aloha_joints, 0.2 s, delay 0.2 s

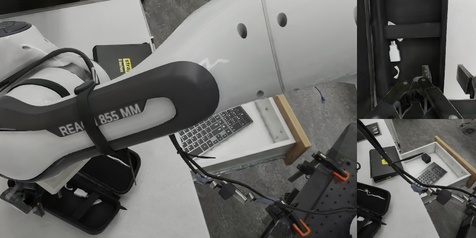R joints 14 42 25 -77 9 120 9, 584 469 85, -18 38 -91, -29 86 41, 38. Camera 313 380 632, 33 -36 -87, -73 -68 0
[0.238, 0.732, 0.440, -1.351, 0.158, 2.093, 0.150, 0.46]

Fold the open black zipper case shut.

[0.028, 0.603, 0.458, -1.506, 0.234, 2.082, -0.025, 0.90]
